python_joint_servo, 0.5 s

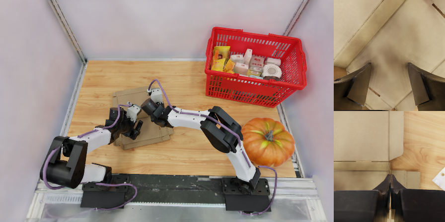R joints 57 126 88 -13 30 32, 345 96 42, 71 18 -68, 24 -97 0, 2. L joints -13 76 23 4 13 15, 268 213 20, 56 -36 -74, -54 -84 0, 70. Camera -164 17 952, 50 3 -87, 3 -100 -2
right.servo_j([0.994, 2.197, 1.534, -0.230, 0.519, 0.563])
right.gripper.move(0.002)
left.servo_j([-0.222, 1.328, 0.399, 0.067, 0.228, 0.265])
left.gripper.move(0.070)

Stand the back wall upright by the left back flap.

right.servo_j([0.994, 2.214, 1.568, -0.339, 0.460, 0.607])
right.gripper.move(0.000)
left.servo_j([-0.236, 1.348, 0.392, 0.059, 0.181, 0.239])
